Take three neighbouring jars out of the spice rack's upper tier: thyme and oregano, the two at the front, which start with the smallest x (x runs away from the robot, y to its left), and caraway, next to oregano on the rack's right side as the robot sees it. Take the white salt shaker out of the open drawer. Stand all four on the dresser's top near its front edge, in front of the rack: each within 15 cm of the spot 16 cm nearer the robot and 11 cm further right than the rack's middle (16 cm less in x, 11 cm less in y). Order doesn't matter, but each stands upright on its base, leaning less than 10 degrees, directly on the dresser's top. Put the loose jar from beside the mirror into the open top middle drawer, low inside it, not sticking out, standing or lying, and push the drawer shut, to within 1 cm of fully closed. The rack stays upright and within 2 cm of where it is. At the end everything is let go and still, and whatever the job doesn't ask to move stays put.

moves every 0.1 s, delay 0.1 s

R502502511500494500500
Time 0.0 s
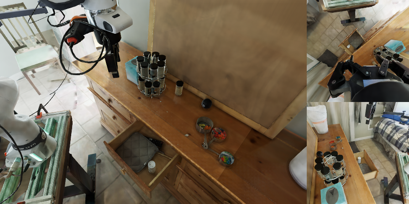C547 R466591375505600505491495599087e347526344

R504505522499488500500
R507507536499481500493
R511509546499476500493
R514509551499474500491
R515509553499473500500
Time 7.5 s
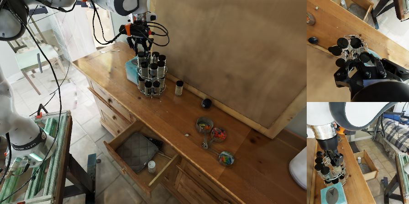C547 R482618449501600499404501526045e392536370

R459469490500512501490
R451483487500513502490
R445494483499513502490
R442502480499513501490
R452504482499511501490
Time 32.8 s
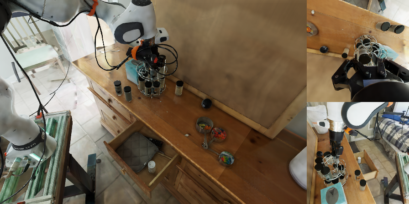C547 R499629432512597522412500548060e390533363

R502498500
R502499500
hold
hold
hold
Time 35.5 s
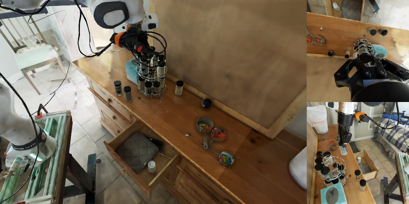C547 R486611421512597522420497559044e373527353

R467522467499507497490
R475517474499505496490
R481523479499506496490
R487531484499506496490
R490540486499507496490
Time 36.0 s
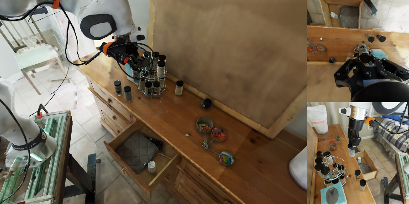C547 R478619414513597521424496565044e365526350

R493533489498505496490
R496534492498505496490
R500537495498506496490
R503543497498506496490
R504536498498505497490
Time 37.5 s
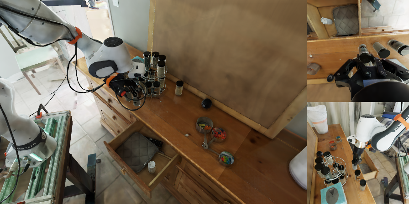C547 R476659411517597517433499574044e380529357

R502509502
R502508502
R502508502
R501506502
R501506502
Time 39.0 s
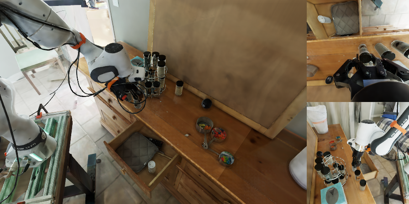C547 R477665412518597517433500574054e385530359

R497488497
R495477495
R494468479498499502500
R491463464496499504500
R494477444494499507500
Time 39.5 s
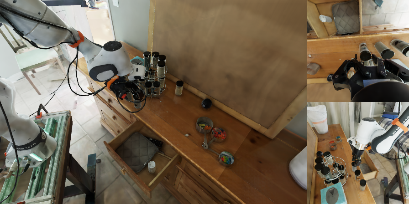C547 R477661410519597518433500574059e382530358

R498493430493499507500
R501509423493499508500
R503519422492498509500
R504522424492498509500
R507523427493498509500
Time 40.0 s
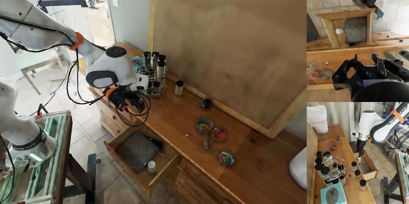C547 R479661381512599509433501575059e380528352

R509526429493498510500
R512527430493498510500
R516532437494502509500
R519537443494505508500
R521544453496512507500
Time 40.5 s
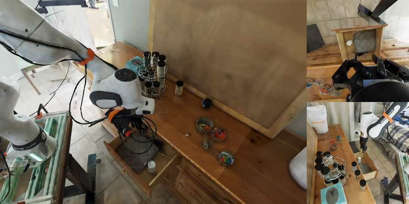C547 R481670357505600503435501576059e388531350

R523549460497517505500
R525554468498523503500
R527558474499526501500
R527559481499527501500
R527559485499527501500
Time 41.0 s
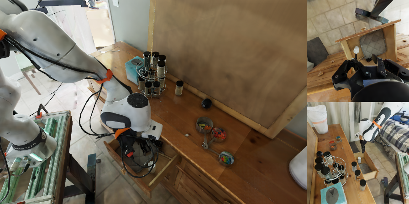C547 R487688343500600500454500589059e405540349

R526557489499528501500
R525556492499528500500
R524553495499527500500
R523551497499526500500
R520542499500521500500
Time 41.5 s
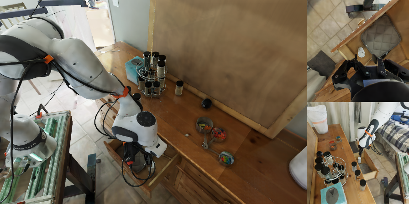C547 R493710340500600500489500599059e421554351

R518533500500517500500
R514521501500511500500
R511511501500507500500
R509504502500504500500
R507501502
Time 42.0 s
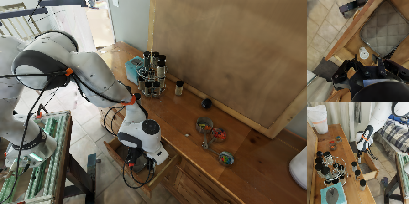C547 R495718339499600500502500600059e427562352

R506501502
R504501502
R501502502
R499502501
R498501500
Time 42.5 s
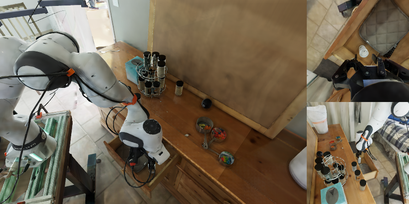C547 R498718340501600501504499600059e427563352

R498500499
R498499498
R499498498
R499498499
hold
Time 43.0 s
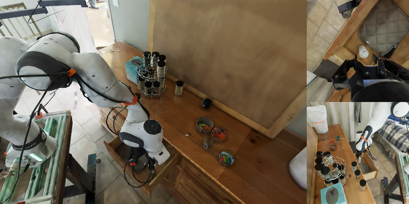C547 R497718340499600500504500600059e428563353

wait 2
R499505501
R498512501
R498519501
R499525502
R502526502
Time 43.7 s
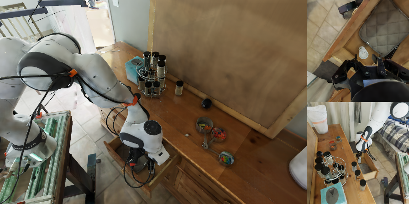C547 R496721340498600500504500600059e428564353

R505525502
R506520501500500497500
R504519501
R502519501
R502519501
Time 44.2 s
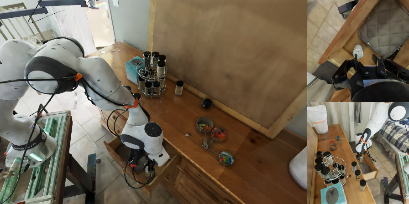C547 R496724340498600500504500600059e429567353

R502519501
R502519501
R502519501
R502519501
R502519501
R502519501
R502510501
R502502501
R501490500
R500477499
R494477491
R486480484
R481486482
R480492483
R485494489
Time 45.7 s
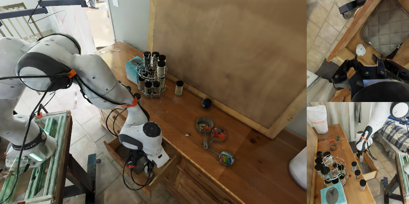C547 R495720336499600500506501600059e428564352

R490495494500497499500
R494494498500497498500
R496494499500497498500
R496494499500497498500
R496494499500497498500
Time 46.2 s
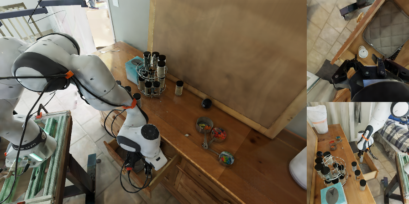C547 R493719334498600500506500600059e427563351

R497495499500497498500
R498497500
R499498500
hold
hold
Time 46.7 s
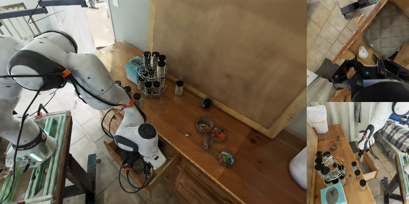C547 R492718334500600500504500600059e426561350

hold
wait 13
R501508500
R500514499
R500521499
R500526499
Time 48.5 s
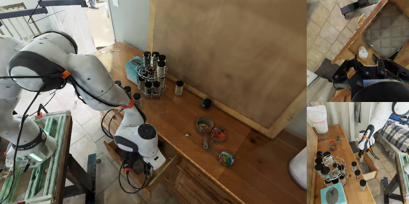C547 R492719334499600500503500600059e427562350

R501527499
R502525499
R503520500
R504516500
R504510500
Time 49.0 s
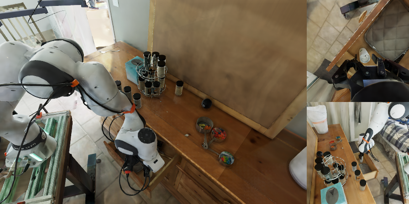C547 R491727334499600499503501600059e430567349

R503506500
R502504500
R502503501
R501503501
R501503501
R501503500
R501503500
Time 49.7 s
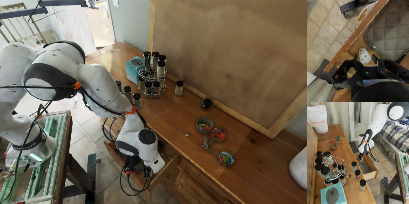C547 R492728334499600499503501600059e431569349

hold
hold
hold
hold
hold
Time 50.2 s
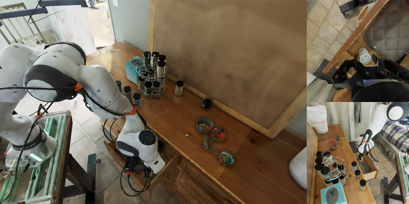C547 R492729334500600500504500600059e431569349

hold
R499499500500500500460
R499500500500500500460
R499499500500500500460
R499499500500500500460
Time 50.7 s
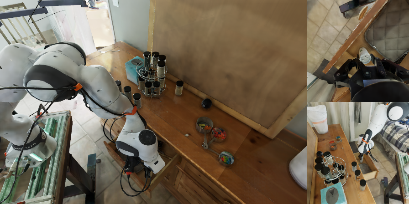C547 R492729334500600500504500600044e431569349

R499499500500500500460
R499499500500500500460
R498490500500500500460
R498481499
R494463502500497500490
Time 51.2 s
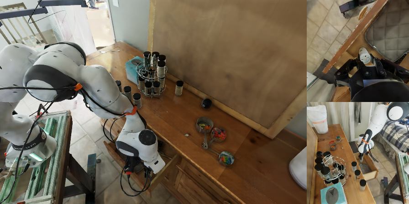C547 R492729334500600500504500600041e431568349

R489446505500494500490
R479431511500487501490
R470422517500480502490
R465418524499477503490
R468438518499483504490
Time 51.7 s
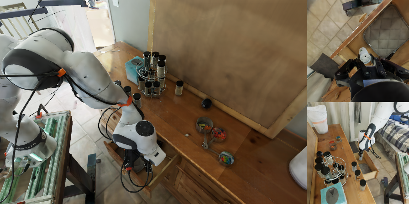C547 R492713337503600500490500600041e423557349

R468439519499483504490
R471438522499483503490
R473431526499482503490
R476425531499482503490
R477421534499483502490
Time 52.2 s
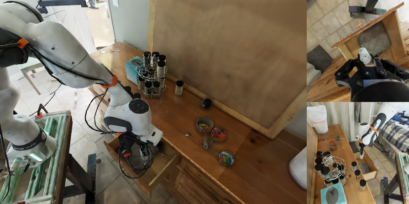C547 R487692347502600501468499595041e408542351

R478421534498483502490
R478422533498483502490
R481428537498483502490
R484433541498483501490
R491451543498488501490
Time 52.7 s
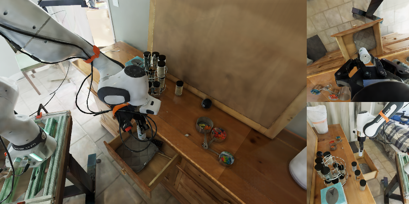C547 R484666363501600502448499585041e389531351

R498466542498494502490
R504478540497498502490
R504487526497500502490
R508494527497502502490
R511498529497502502490
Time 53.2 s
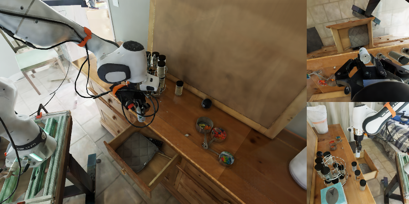C547 R484655380502600503440499580041e383529353

R513500533497503502490
R513506534497503503490
R512510529497503503490
R511512523497503503490
R509514514497503502490
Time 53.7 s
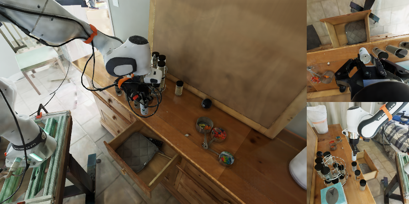C547 R487656392501600503440499580041e388532357

R507513507497503502490
R505512503497503501490
R505508502497502500490
R505506501498502500490
R505506501498502499490
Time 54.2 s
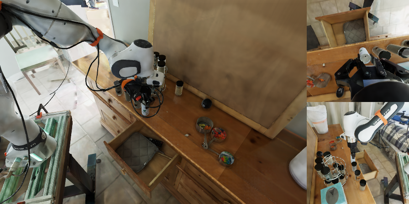C547 R488662395499600502440498580041e394534359

R505506500498502499490
R504507500498502499490
R504507500498502499490
R504505500498502499490
R503502500498502499490
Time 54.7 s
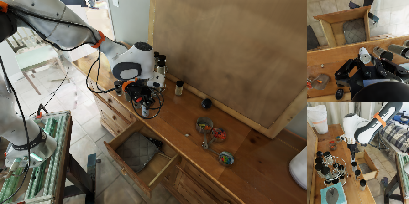C547 R489665395499600502440498580041e395535360

R503501500498502499490
R503501499498502499490
R503501499498502499490
R503501499498502499490
R503501499498502499490
R503501499
R503500499
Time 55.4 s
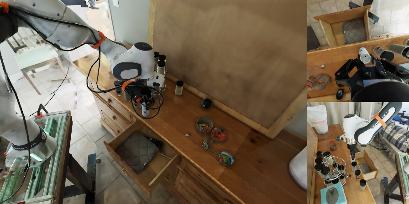C547 R489665395499600501441499581041e395535360

R502500498
R502500498
R501500498
hold
hold
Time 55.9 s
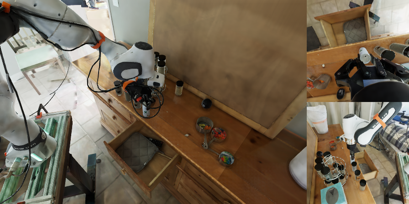C547 R489665395500600500442500581041e396535360

hold
hold
R499500499500500500519
R499500499500500500519
R499499499500500500519
R499499500500500500513
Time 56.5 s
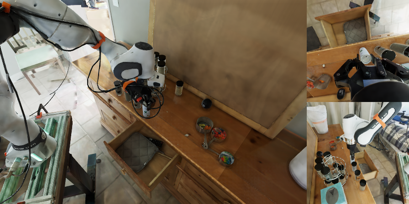C547 R490665395500600500442500581051e396535360

R499487501
R498476501
R502465503502493499500
R503457504504486499500
R511460508506479499500
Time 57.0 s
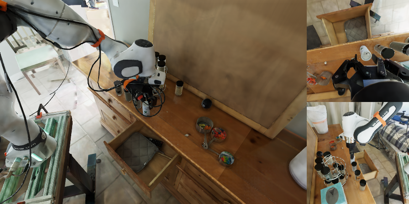C547 R492661396502600501440501580060e395535360

R518468512508475499500
R524479515509473500500
R528488518510473500500
R532494521510472500500
R535498523510472500500
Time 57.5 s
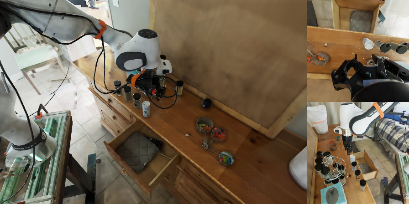C547 R501651399506599509419500558060e395535359

R537498524510472500500
R538498524510472500500
R539497525511472500500
R539496526511472500500
R538497528512472500500
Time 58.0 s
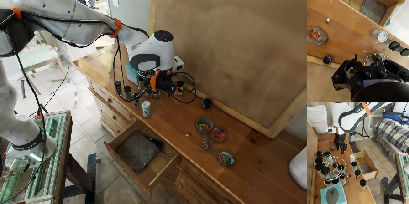C547 R514650406505598520404499527060e405541359

R537498530512472499500
R536499533512474500500
R536500536511476500500
R538503544509484501500
R541506552507490501500
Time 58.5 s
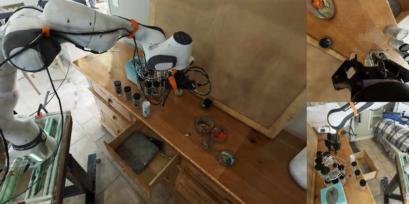C547 R528651417499596529400501495060e419554361

R537509553505494501500
R533511552504496501500
R526509542503498502500
R521506531502499502500
R515502517
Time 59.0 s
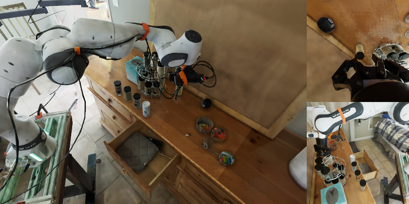C547 R537655433498595532400501490060e428569367

R510498508
R506496502
R503495500
R501495500
R499496499
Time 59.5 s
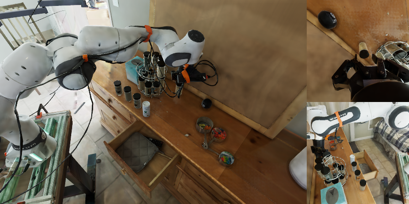C547 R540656436498594533401501490060e431576370

R499497500
R499498500
hold
hold
hold
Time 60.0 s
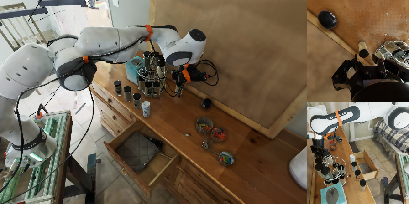C547 R540655436496594533401500490060e431577370

hold
hold
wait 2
R499506502
R498512505
R498519508
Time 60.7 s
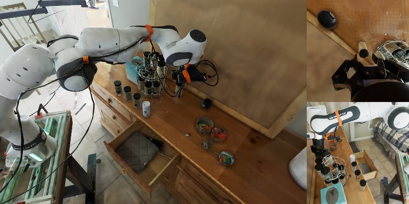C547 R540655436496594534401499490060e431577370

R498524510
R500524510
R503522510
R504516508500501497500
R505512507500501497500
